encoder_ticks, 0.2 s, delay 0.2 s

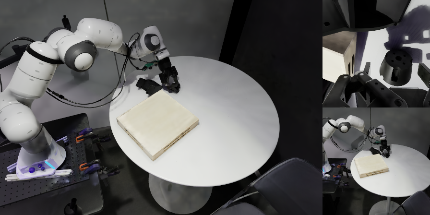R joints 19 44 4 -78 -45 111 93, 720 128 36, 18 -60 -78, 79 56 -25, 80. Camera 341 -648 837, 24 61 -75, 93 -36 0
2262,2551,2095,1165,1536,3308,3107,80

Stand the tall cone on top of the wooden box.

2260,2578,2087,1183,1534,3321,3123,36
